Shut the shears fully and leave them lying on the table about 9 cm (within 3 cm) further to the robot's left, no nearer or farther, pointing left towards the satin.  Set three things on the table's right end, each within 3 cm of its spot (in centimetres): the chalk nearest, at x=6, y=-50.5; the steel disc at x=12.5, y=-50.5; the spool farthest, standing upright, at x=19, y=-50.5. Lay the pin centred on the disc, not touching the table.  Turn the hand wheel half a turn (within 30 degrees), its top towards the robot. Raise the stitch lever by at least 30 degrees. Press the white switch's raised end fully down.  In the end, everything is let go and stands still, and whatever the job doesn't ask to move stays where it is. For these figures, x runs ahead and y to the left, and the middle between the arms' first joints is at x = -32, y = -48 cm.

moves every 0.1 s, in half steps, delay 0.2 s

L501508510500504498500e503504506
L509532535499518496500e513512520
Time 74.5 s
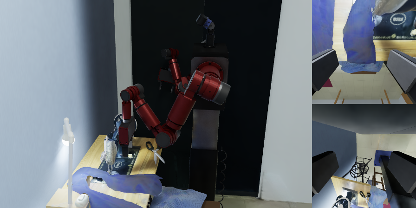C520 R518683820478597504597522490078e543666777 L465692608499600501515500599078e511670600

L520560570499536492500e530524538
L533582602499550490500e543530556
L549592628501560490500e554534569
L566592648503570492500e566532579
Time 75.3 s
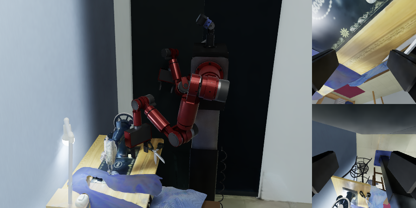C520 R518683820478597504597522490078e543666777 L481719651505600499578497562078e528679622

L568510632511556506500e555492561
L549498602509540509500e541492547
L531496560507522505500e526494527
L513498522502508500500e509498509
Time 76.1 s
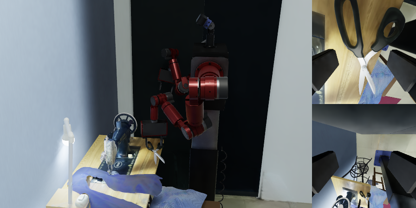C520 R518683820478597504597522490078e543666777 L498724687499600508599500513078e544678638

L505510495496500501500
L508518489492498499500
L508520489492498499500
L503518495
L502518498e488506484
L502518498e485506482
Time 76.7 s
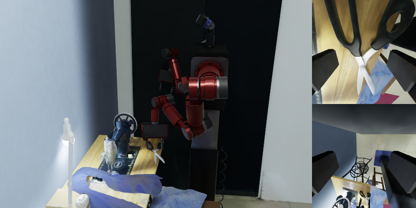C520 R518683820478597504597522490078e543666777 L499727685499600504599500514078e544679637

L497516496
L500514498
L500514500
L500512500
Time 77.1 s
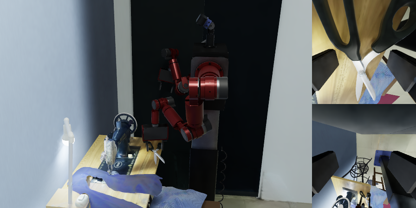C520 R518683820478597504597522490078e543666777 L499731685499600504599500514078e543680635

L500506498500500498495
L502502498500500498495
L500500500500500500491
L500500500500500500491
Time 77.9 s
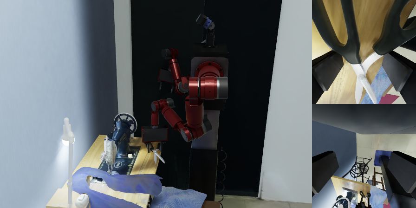C520 R518683820478597504597522490078e543666777 L499733685500600503599500514061e543680634

L500500500500500500491
L500500500500500500491
L500500500500500500491
L500500500500500500491
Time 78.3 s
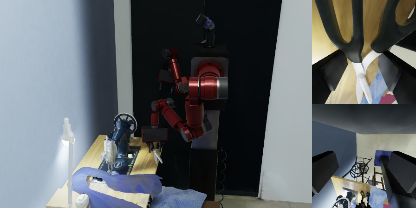C520 R518683820478597504597522490078e543666777 L499733685500600503599500514047e543680635

L500500500500500500491
L500500500500500500491
L500500500500500500491
L500500500500500500495
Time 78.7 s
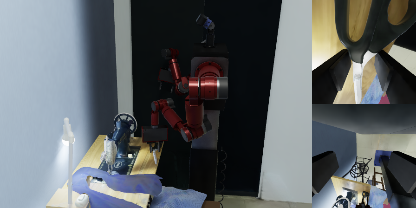C520 R518683820478597504597522490078e543666777 L499733685500600503599500514037e543680635

L500500500500500500495
L500494500500500500495
L500488500500500500506
L500480502
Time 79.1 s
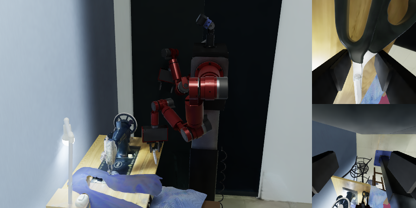C520 R518683820478597504597522490078e543666777 L499733685500600503599500514037e542680635

L500474502
L498476502
L498486502
L498496502e491500495
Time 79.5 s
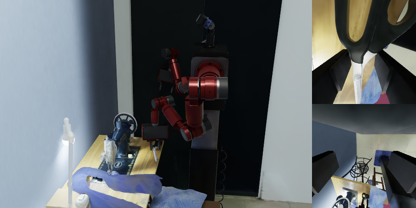C520 R518683820478597504597522490078e543666777 L499728685500600503599500514037e542679636

Le493502493
hold
hold
hold
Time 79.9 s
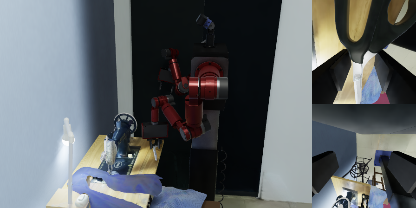C520 R518683820478597504597522490078e543666777 L499727685500600503599500514037e541679635

L500500488500504500500
L499500476
L500502472500504500500
L500502472500506500500
L500502470500506500500
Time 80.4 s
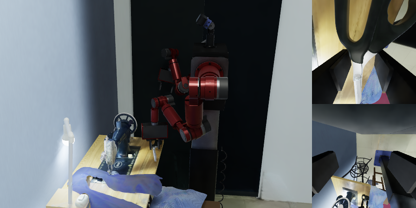C520 R518683820478597504597522490078e543666777 L499727682500600504599500512037e541680633

L500500472500506500500
L498500472500506500500
L498502472
L500502472498504500500
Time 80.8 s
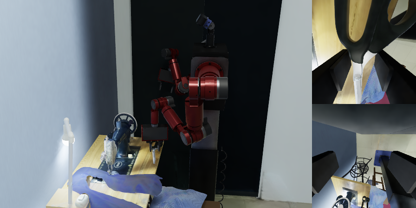C520 R518683820478597504597522490078e543666777 L499727676500600504600500507037e542682629

L500500472498506500500
L500500472500506500500e513506490
L500502472500506500500e515506490
L501508476
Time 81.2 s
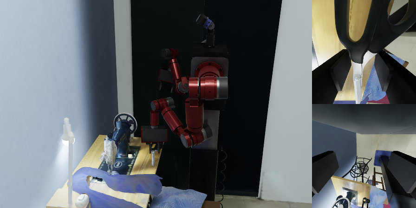C520 R518683820478597504597522490078e543666777 L498727670500600503600500503037e542683625

L499514476500504500500
L501514478
L501512480500504500500
L500512484
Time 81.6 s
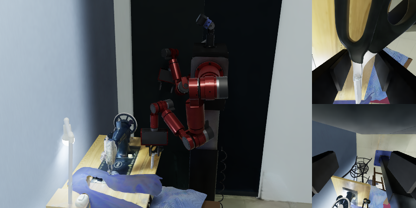C520 R518683820478597504597522490078e543666777 L498729665500600504600500500037e544685621

L500512484498502500500
L501506490
L501506496
L500510500
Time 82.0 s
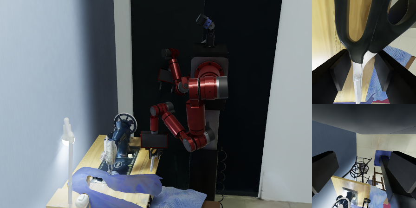C520 R518683820478597504597522490078e543666777 L498731662500600503600500498037e545686618

L500508498500500498514
L500502498500500498509e507500507
Le509500507
hold
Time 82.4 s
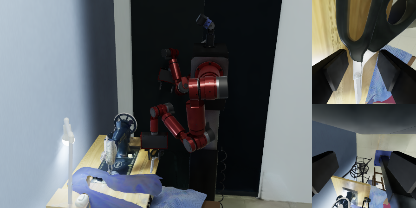C520 R518683820478597504597522490078e543666777 L498732661500600503600500497047e545686618

hold
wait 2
L502488500
L502476500
L498474500
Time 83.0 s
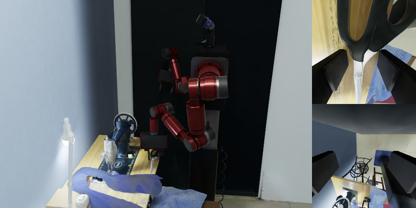C520 R518683820478597504597522490078e543666777 L498732661501600503600499497046e545685619

L498472500
L498480502
L498492502
hold
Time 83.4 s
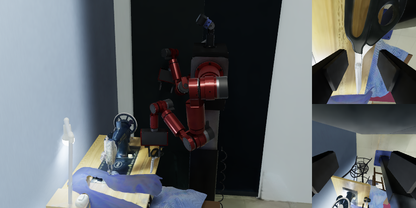C520 R518683820478597504597522490078e543666777 L498727661501600503600499498046e544685620

hold
hold
L493500507508502499500e499500496
L477498522528504496500e495500491
L454486531546502495500e492500485
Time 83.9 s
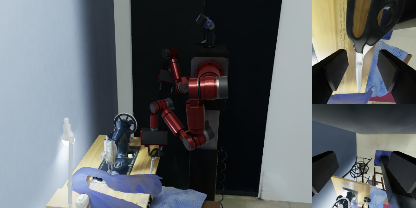C520 R518683820478597504597522490078e543666777 L498726661501600505600499497046e544685620

L436470534555498502500e490498483
L431458526550496509500e492498485
L451466509531496508500e493498491
L480486501513498504500e497500496
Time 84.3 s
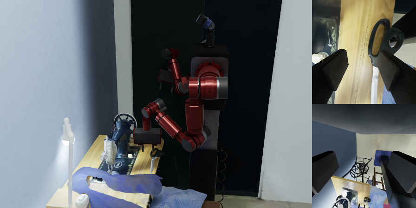C520 R518683820478597504597522490078e543666777 L488721669501592539600501495046e543685618

L496498499
hold
hold
hold
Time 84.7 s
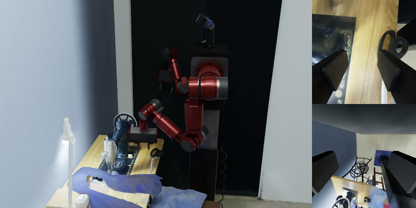C520 R518683820478597504597522490078e543666777 L483718670498588548600504497046e542685616

L498504502502500500500e500500498
L495510511512496496500e505502491
L486518518525492494500e514504482
L476522516534486495500e519506475
L467520507538478497500e524506470
L454516492540470496500e526506468
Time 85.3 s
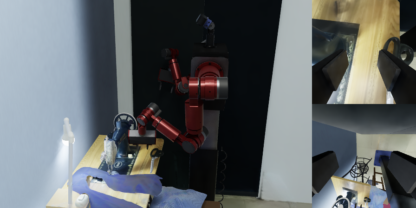C520 R518683820478597504597522490078e543666777 L480720674497580560600502502046e544685614

L444512476536466497500e522504469
L442508464530466500500e518502473
L450506463522470501500e517502479
L470506472512482500500e510500488
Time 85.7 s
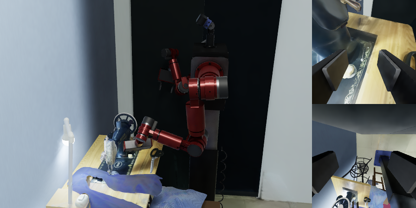C520 R518683820478597504597522490078e543666777 L469722672482558579597497525046e549686608

L490504487504494499500e503500495
hold
hold
hold
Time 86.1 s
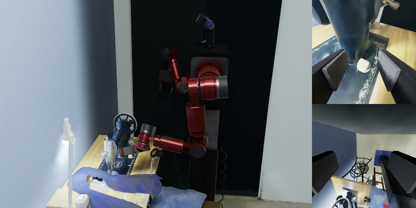C520 R518683820478597504597522490078e543666777 L463723667472551581593495535046e550687605

hold
L499508504500504500495
L497516508500508500495
L497510505500504500495
L496510503500500500495
L499514506500500500495
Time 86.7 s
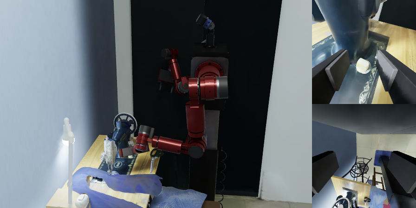C520 R518683820478597504597522490078e543666777 L463725668475551582594494532041e548686605

L499512504500500500495
L498510502
L500508502
L500506500
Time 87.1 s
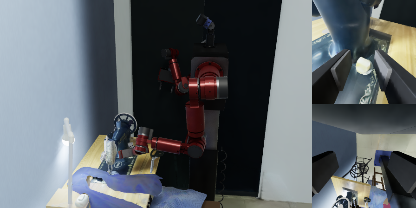C520 R518683820478597504597522490078e543666777 L463727669475552582594494533035e548686605

L500502500500500500495
L500500500500500500495
L500500500500500500495
L500500500500500500495
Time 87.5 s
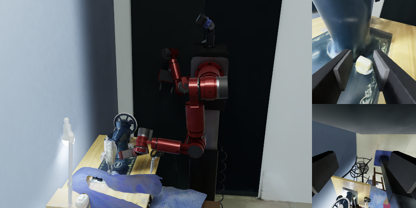C520 R518683820478597504597522490078e543666777 L463729669475552582594494533031e548686605

L500500500500500500495
L500500500500500500495
L500500500500500500495
L500500500500500500495
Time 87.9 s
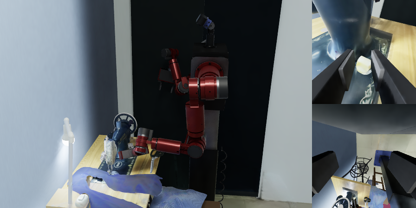C520 R518683820478597504597522490078e543666777 L463728669475551582594494533024e548686605

L500500500500500500495
L500500500500500500495
L500494500500500500507
L500488498
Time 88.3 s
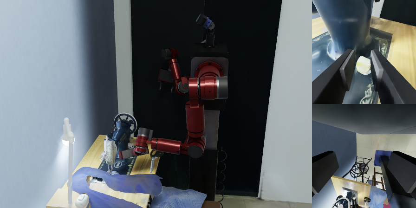C520 R518683820478597504597522490078e543666777 L463728669475552582594494533023e548686605

L505482495502498502500
L509478493
L511478492502496500500
L509482495502494500500
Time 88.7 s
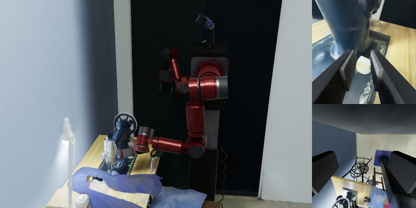C520 R518683820478597504597522490078e543666777 L463725668474551582594495533023e549686605

L506492499
hold
hold
hold
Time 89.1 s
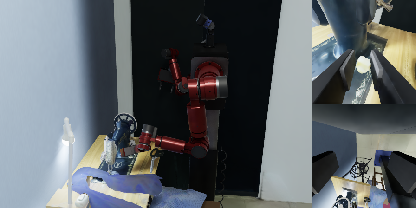C520 R518683820478597504597522490078e543666777 L465722667472550582593494536023e552687605

L503504506e504500499
L513510520496500499500e510502497
L528514538492500497500e520504495
L541510557492500499500e527504494
L549500572e531504493
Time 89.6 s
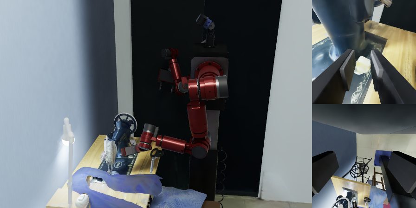C520 R518683820478597504597522490078e543666777 L466724670472552581593494536023e554687605

L558486582502500502500e533504493
L563472584507500503500e536504495
L564466578508502503500e532502497
L551464561510502503500e526500498
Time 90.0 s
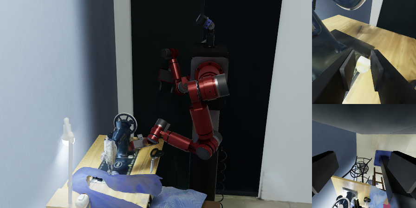C520 R518683820478597504597522490078e543666777 L476722686470553579593496538023e560688604

L534476538508502501500e516500498
L514492514e506500499
L504500501
hold
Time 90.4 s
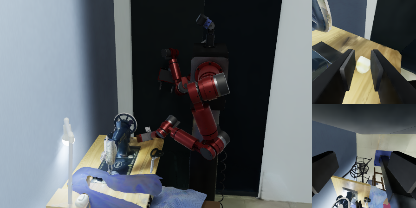C520 R518683820478597504597522490078e543666777 L485716697470547583593495537023e565688604

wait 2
L497506507498498498500e499500508
L489522520495492497500e493500519
L481534539493488495500e484500531
L480538557491486495500e476498542
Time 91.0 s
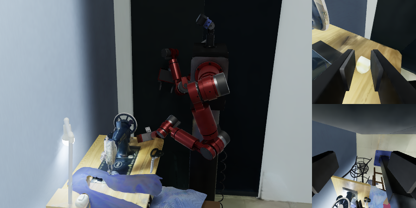C520 R518683820478597504597522490078e543666777 L485717698469549582592495539023e564688605

L480530572493488497500e473496548
L487520579496492501500e471494549
L493506578499494506500e474494544
L499498565499498506500e481494535
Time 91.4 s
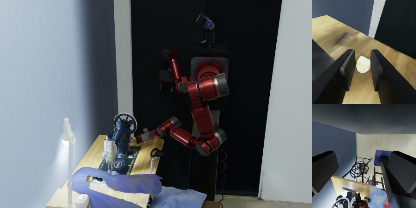C520 R518683820478597504597522490078e543666777 L480725711462554575588494548023e560688613

L502496542e487496522
L501496518e495498509
hold
hold
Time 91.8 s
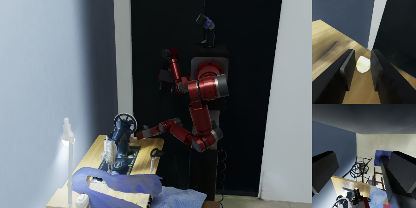C520 R518683820478597504597522490078e543666777 L480725722459553574587498550023e556687620

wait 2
L497506505
L495512507
L493512507
L493510507
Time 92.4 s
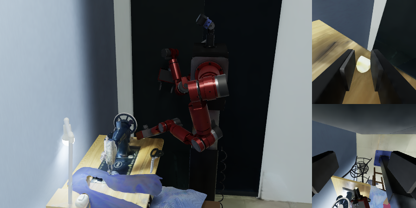C520 R518683820478597504597522490078e543666777 L480726723459553574587498549023e555686621

L495510507
L499510504
L500510500
L500506498
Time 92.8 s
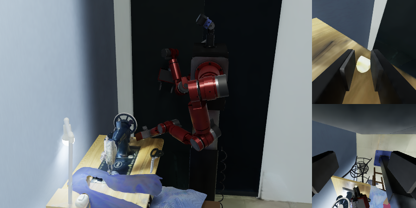C520 R518683820478597504597522490078e543666777 L479728725459553574587498549023e554686622

L500502500500500500515
L498500500500500502515
hold
hold
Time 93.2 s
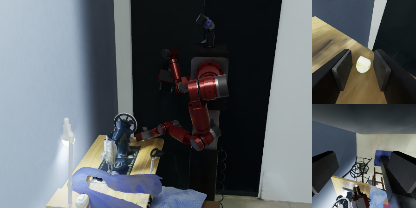C520 R518683820478597504597522490078e543666777 L479729725459553574587498549035e554686622

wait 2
L504490497
L508478497
L510474497
L506484497
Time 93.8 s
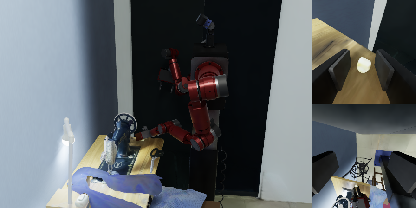C520 R518683820478597504597522490078e543666777 L479728724459553574587498549038e555686622

L502496500
hold
hold
hold
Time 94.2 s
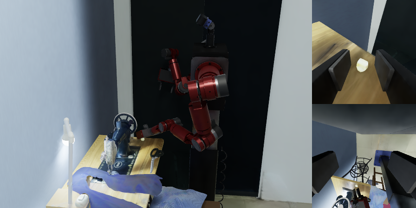C520 R518683820478597504597522490078e543666777 L480725724459553574587498549038e555686622

L502500514497500496500e490496512
L509498549490504487500e459486538
L511486579479508483500e427470565
L504470582470504488500e411454582
L489458566467498497500e411442582
L480452543470496502500e429440569
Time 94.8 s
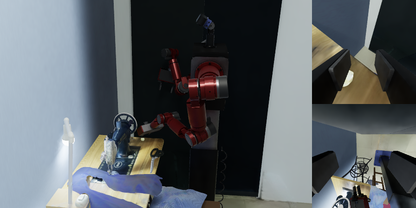C520 R518683820478597504597522490078e543666777 L483725735467566567588495548038e546682631

L479462523480496505500e456458545
L490478512494498503500e484482516
L496494503
hold
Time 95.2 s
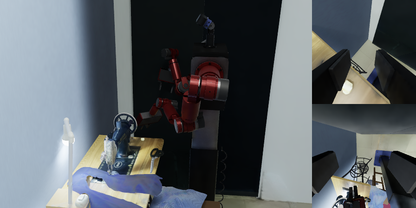C520 R518683820478597504597522490078e543666777 L480718742466578553586504550038e533672643

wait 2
L487488496500496500500e492496499
L456458486500484498500e468482505
L420418475501470494500e443464508
L398382466503462493500e425444513
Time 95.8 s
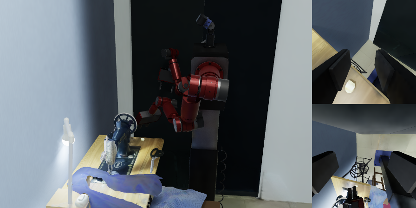C520 R518683820478597504597522490078e543666777 L477716741464578551584504553038e530670644

L398356462505458495500e419430514
L412344462508456497500e423422513
L432350465508462499500e435422511
L456378472506472499500e453434509
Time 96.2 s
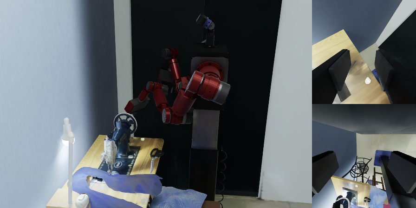C520 R518683820478597504597522490078e543666777 L458691733455580540564497576038e516659646

L475422483504482501500e473458506
L492468497502494502500e490484501
L498494500
hold
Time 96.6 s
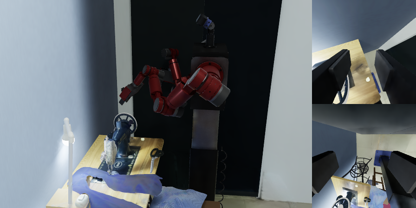C520 R518683820478597504597522490078e543666777 L450670727449579534549494587038e507647648

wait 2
L488514471495488491500e489490495
L464538408482460472500e468462490
L454538365476440461500e456438486
L468512391482452472500e464448489
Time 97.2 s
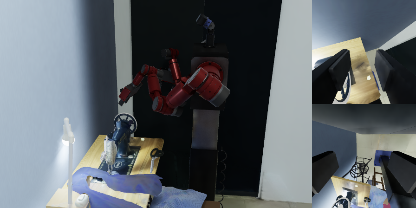C520 R518683820478597504597522490078e543666777 L448673721452584526540494591038e505645647

L483496454493480491500e485476494
L495498493
hold
hold
